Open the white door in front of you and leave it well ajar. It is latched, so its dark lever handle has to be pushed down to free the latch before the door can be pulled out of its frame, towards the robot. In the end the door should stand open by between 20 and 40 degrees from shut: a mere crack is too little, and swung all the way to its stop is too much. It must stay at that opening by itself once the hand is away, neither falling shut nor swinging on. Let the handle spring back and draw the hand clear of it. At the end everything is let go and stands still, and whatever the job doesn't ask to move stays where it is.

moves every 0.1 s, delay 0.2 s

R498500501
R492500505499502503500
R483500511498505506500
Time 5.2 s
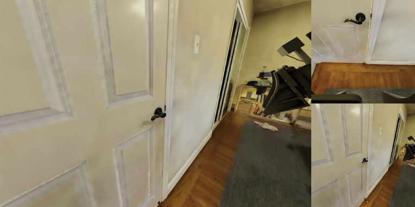C517 R586528330444566551567500574073

R472501518496508510500
R461505525493511513500
R452507530491514517500
R444507534490516521500
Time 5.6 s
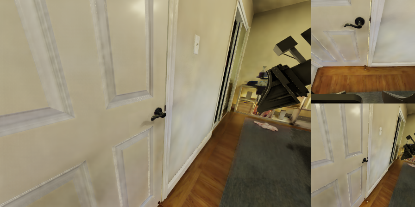C517 R582527333443563552570505571073

R438507537489518525500
R432507539488519529500
R428508540487520531500
R426510540486520534500
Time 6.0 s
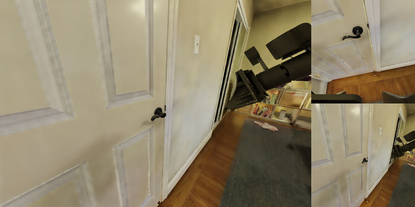C517 R567531343440558555577524559073

R426511540485519536500
R428513538485519537500
R432514537484518538500
R436515533483517538500
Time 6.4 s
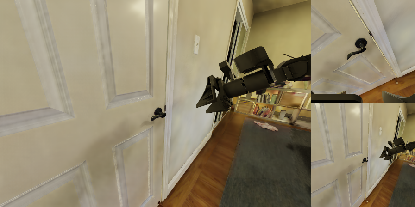C517 R546537355435548559575553539073

R441516529483515538500
R447516526483513538500
R454517522484511536500
R461517518485510534500
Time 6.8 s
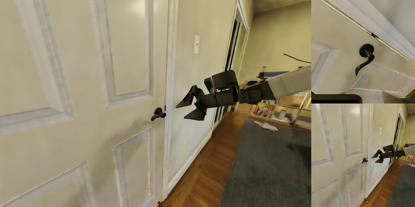C517 R527545365431536563557580517073

R468516514486508531500
R474514510487507528500
R480512508489505524500
R486511506491504519500
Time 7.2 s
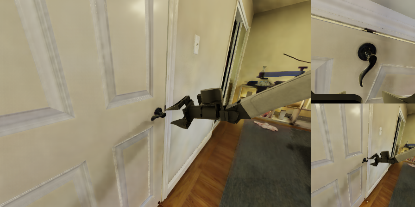C517 R516552371429524566532595500073

R490508504493503513500
R494507502495502508500
R496507500497502505500
R497510499498501503500
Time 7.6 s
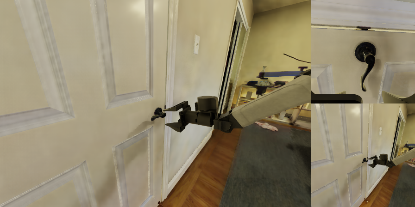C517 R513554373427517567515599492073

R497514499
R497517499497501499500
R498518499497501498500
R499513499498501498500
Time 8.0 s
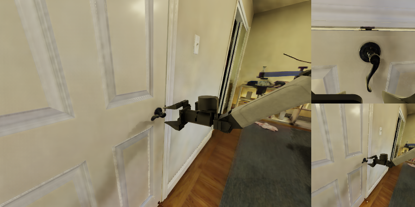C517 R512552373427513567510599492073

R500506499
hold
hold
hold
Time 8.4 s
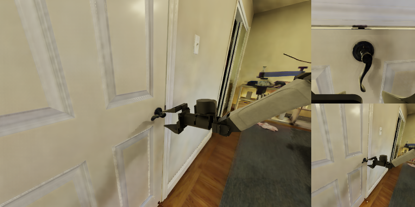C517 R512556373428515568512599490073

R491502507501499502500
R482503513503499504500
R474504520505499506500
R472506521505499507500
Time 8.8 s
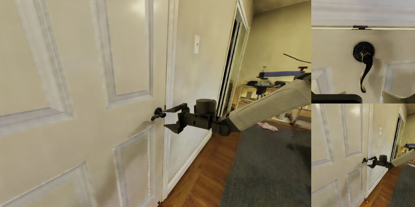C517 R510555374428514568510599491073

R477504518505499506481
R483500514504499505481
R491497507503499503460
R496495504502499502460
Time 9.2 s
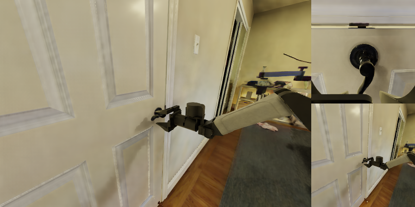C517 R502558381427506568504600496054

R499498501501499501460
R500501501500499500478
R501493501503500501491
R501488502504500501492
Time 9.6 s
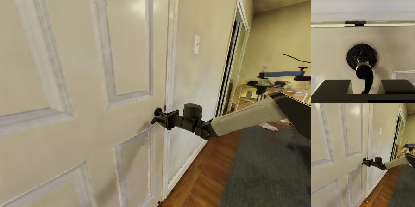C517 R500559382427506568503600495008

R500489501504500501492
R500489501503499501492
R499495499510499495492
R499501499516500490492
R499505500520500485493
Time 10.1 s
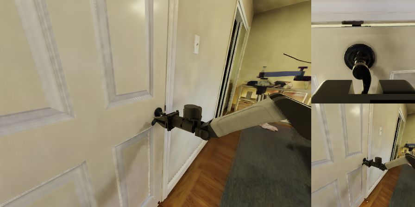C517 R500560382427506568503600495008

R500508501523500483492
R501510503524500481492
R502511503525500481492
R503511504526499480492
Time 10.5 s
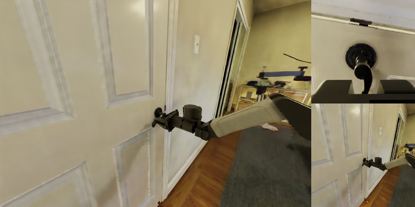C517 R500562382427506568517598509008

R504512505526499479492
R505513506526500479491
R504514506526499478491
R506515506527499478490
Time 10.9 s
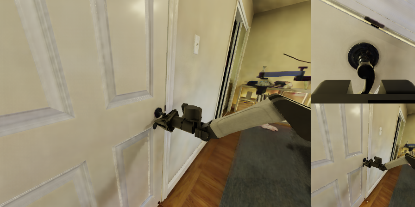C517 R501565382427505569533590529010

R508515506527500477490
R512512500520501482490
R516510494514502488490
R523507482508504493490
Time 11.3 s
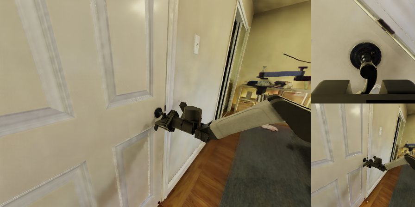C517 R502568383427503569547575546011

R529505474502507494490
R532503469497509497490
R531501467494510501490
R528499468493509504490
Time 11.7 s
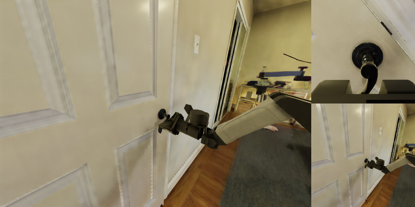C517 R508569377429500570550570550011

R527496467491509506490
R526495465490509508490
R525494467490509509490
R525493465490509511490
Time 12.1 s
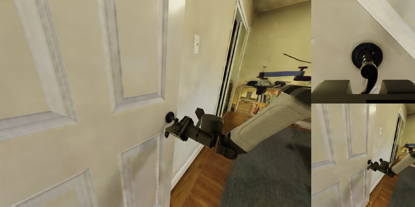C517 R516568366435501576549577541011

R525491464489509512490
R524491466489509511490
R524490464489510512490
R524489464490510513490
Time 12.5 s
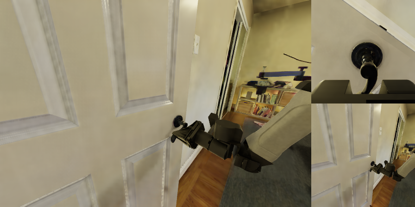C517 R523566355440501580542586530011

R523489466491510514490
R523487464491510515490
R523486463491510516490
R523486465491509515490
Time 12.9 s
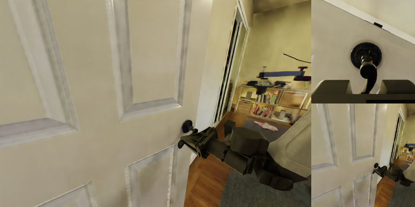C517 R529564343447502585533593519011

R523486464491510516490
R523485463491510517490
R521485470493509516490
R521485470494509515490
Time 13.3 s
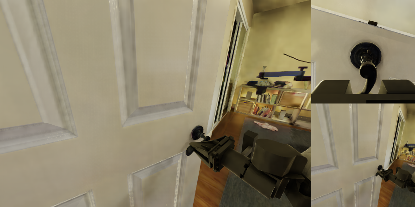C517 R534562331454502589522597509011

R522484469494509515490
R520485472495509513490
R519486473496508512490
R516487482497507509490
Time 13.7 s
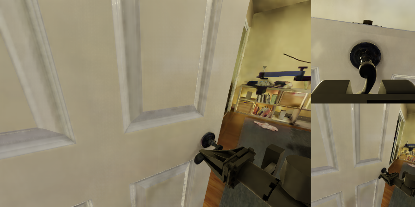C517 R538560320459502591511599502010

R513488491498506508490
R510488498499504506540
R508488502499503505540
R506489503499502505535
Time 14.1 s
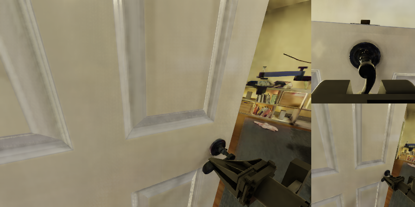C517 R541559313463502593506600500012

R507494503499502503514
R506498503
R506499503
R506500503
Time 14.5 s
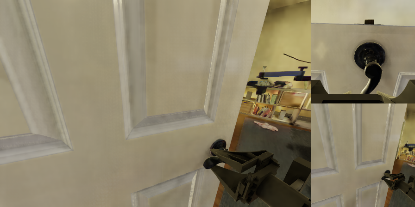C517 R541556312464501593502600500051

R505501502
R509503488499501499515
R512504474500501499515
R512503470500501499508
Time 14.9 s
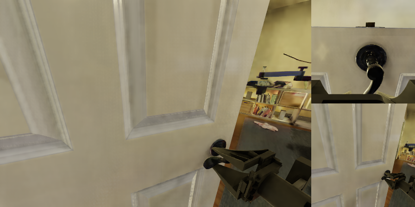C517 R543556313465500594501600500054

R509501466
R509498473
R510497478
R509497481
